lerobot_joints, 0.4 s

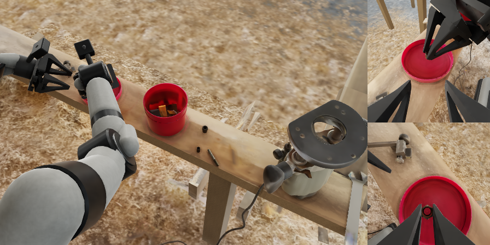R joints -33 -16 -48 -49 15 38 -10, 534 194 44, 38 51 -77, 81 -58 1, 15. L joints 4 37 9 -92 10 3 -69, 499 262 59, 44 -77 -47, -87 -50 1, 47. Camera -14 -384 921, 51 27 -82, 47 -88 0
{"right_j1.pos": -33.0, "right_j2.pos": -16.4, "right_j3.pos": -47.9, "right_j4.pos": -49.4, "right_j5.pos": 15.4, "right_j6.pos": 38.0, "right_j7.pos": -10.2, "right_grip.pos": 17, "left_j1.pos": 4.3, "left_j2.pos": 37.4, "left_j3.pos": 9.3, "left_j4.pos": -91.8, "left_j5.pos": 10.1, "left_j6.pos": 2.8, "left_j7.pos": -69.2, "left_grip.pos": 53}

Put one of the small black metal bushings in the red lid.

{"right_j1.pos": -31.6, "right_j2.pos": -21.1, "right_j3.pos": -45.2, "right_j4.pos": -41.8, "right_j5.pos": 10.4, "right_j6.pos": 34.3, "right_j7.pos": -11.5, "right_grip.pos": 0, "left_j1.pos": 4.3, "left_j2.pos": 37.4, "left_j3.pos": 9.3, "left_j4.pos": -91.8, "left_j5.pos": 10.1, "left_j6.pos": 2.8, "left_j7.pos": -69.2, "left_grip.pos": 54}
